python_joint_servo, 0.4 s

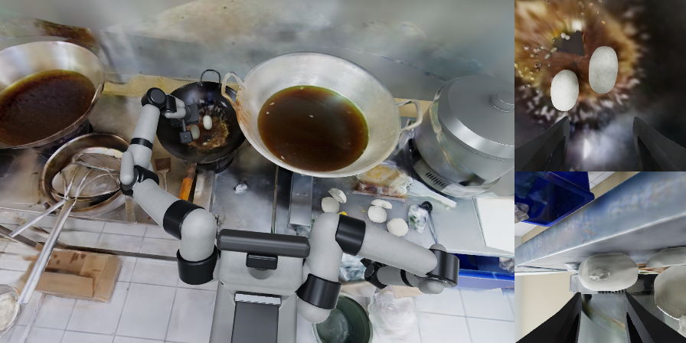R joints -24 92 -92 -109 -80 58 -24, 233 -498 49, 62 -55 -55, 70 71 7, 34. L joints -53 46 -23 -71 -68 -71 -49, 572 324 262, 38 0 -93, -22 97 -9, 52. Camera -177 2 1185, 51 3 -86, 9 -100 1
right.servo_j([-0.417, 1.601, -1.599, -1.894, -1.399, 1.009, -0.422])
right.gripper.move(0.034)
left.servo_j([-0.930, 0.798, -0.398, -1.233, -1.185, -1.235, -0.848])
left.gripper.move(0.052)

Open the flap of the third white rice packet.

right.servo_j([-0.402, 1.578, -1.572, -1.854, -1.373, 0.997, -0.394])
left.servo_j([-0.938, 0.790, -0.397, -1.222, -1.203, -1.254, -0.849])
